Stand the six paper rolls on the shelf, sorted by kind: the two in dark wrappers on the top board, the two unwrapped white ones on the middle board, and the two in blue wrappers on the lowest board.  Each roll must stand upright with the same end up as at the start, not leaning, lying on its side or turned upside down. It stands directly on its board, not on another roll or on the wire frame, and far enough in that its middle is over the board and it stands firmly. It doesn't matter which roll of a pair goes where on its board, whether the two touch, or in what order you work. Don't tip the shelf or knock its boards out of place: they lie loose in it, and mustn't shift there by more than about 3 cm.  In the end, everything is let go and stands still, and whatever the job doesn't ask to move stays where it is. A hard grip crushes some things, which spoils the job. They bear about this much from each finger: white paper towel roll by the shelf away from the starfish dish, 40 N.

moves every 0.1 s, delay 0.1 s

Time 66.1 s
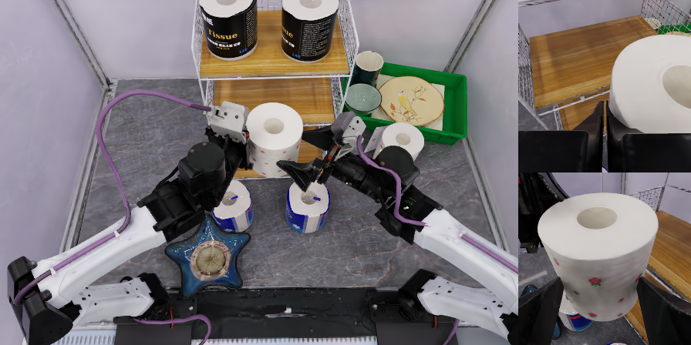C561 R513654353415489552552501585077 L493655365534509593594498466000

R496498494501496500500 L507502497499504499500
R496498494501496500500 L507502497499504499500
R496498494501496500500 L507502497499504499500
R496498493501496500500 L507502496499503499500
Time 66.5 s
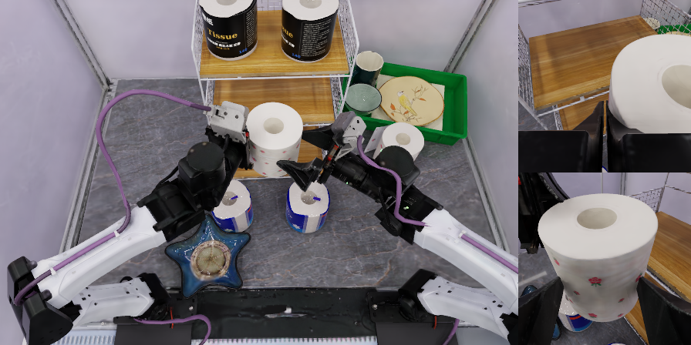C561 R513654353415489552552501585077 L493655365535509593594498465000

R496498493501496500500 L507502496499503499500
R496498494501496500500 L507502497499503499500
R496498494501496500500 L507502497499503499500
R496498493501496500500 L507502497499503499500
R494498493501495500500 L510501497499505499500
R492498493501493500500 L513500498499507499500
R491499498501493500500 L516498504499508499500
R489501503500492500500 L518497509499508499500
R487503512499491500500 L518497517499508499500
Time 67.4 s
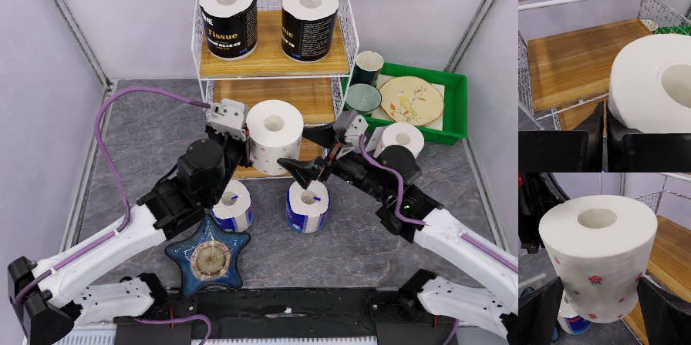C561 R513653354415487552552500585077 L494654366536508593593498464000

R485507517498490499500 L519498521500509499500
R485508521498490499500 L519500526500510499500
R486506523498491499500 L520499528500510499500
R488506520498491499500 L520499526501510498500
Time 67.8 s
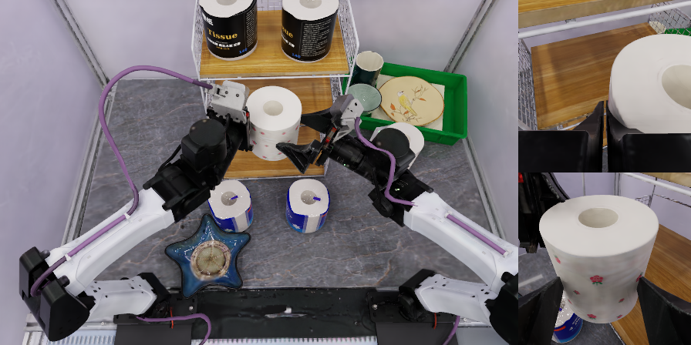C561 R513654364415487552552499585077 L493654376534511593594498466000

R488507518499492500500 L519500523502509498500
R489513509499493500500 L518505514503509498500
R489517504499493500500 L516509508503508498500
R491519499498495500500 L512510500503508498500
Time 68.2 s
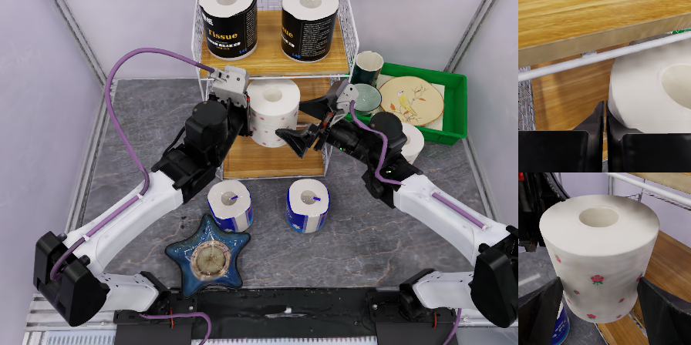C561 R512656373415488552552499585077 L493657385534512593594497466000

R493522497498496500500 L508513496503507498500
R497524500497500499500 L498515493502506500500
R502525504497503499500 L488514491501504501500
R505525510496510499500 L480511488500501503500
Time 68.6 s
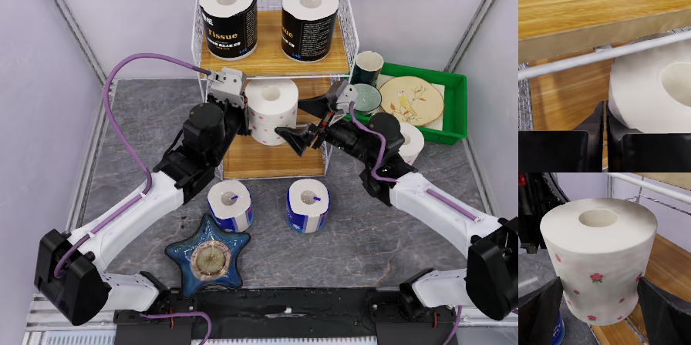C561 R512656375415485551552497585077 L493658386537508593593496464000

R509526517495517498500 L472509488499497504500
R510528521493526498500 L471507485499495504500
R513529526492534497500 L470507482499494504500
R514532527491539497500 L474508478499494504500
